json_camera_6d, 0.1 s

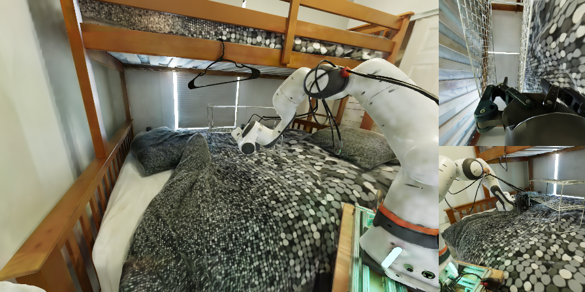R 156 -87 1164, 3 -30 95, -3 95 30, 88. Camera 509, 3 -94 -35
{"arm": {"position": [0.156, -0.087, 1.164], "rotation": [0.999, 0.040, -0.024, -0.031, 0.954, 0.297], "gripper": 0.088}}

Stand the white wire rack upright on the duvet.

{"arm": {"position": [0.177, -0.081, 1.149], "rotation": [0.997, 0.043, -0.069, -0.021, 0.957, 0.290], "gripper": 0.088}}
